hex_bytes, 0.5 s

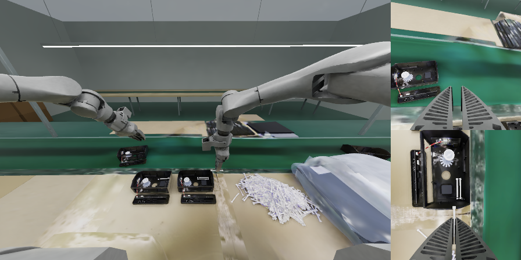R 122 489 463, -2 100 4, 0 -4 100, 3. L -333 368 596, 15 81 57, 98 -17 -3, 19. Base. Camera 595, 0 46 89, 100 0 0

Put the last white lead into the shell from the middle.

B8F7F780C7B989D7FBFFF800800800800800800D48800800800
